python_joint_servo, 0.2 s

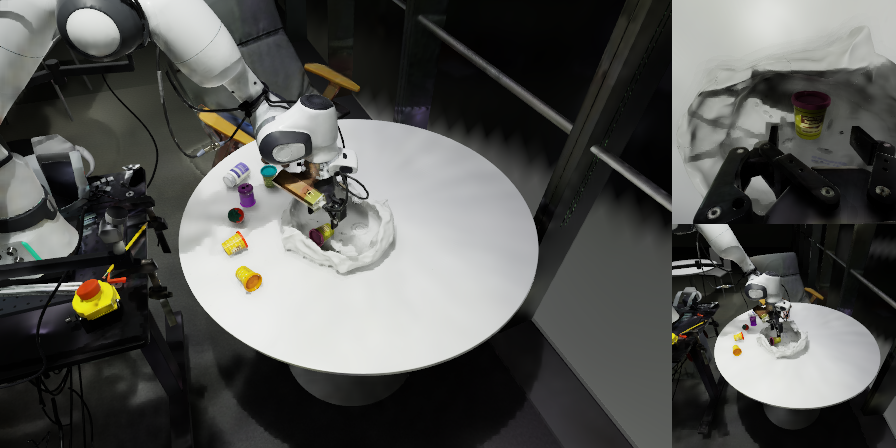R joints -2 46 1 -105 -2 152 -31, 637 -4 80, 2 1 -100, -53 85 0, 74. Camera 452 -835 901, 18 69 -70, 97 -26 0
arm.servo_j([-0.037, 0.795, 0.025, -1.825, -0.040, 2.660, -0.548])
arm.gripper.move(0.074)

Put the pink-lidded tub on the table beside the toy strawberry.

arm.servo_j([-0.021, 0.832, 0.020, -1.781, -0.043, 2.633, -0.532])
